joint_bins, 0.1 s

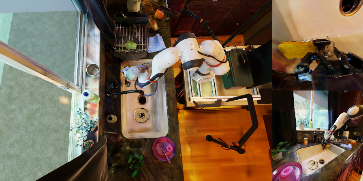R joints 14 41 -7 -112 1 164 14, 653 71 -57, 20 -3 -98, 13 99 0, 55. Camera 569 446 1233, 0 -22 -98, -100 0 0

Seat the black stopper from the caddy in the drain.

126 129 128 129 128 128 126 182
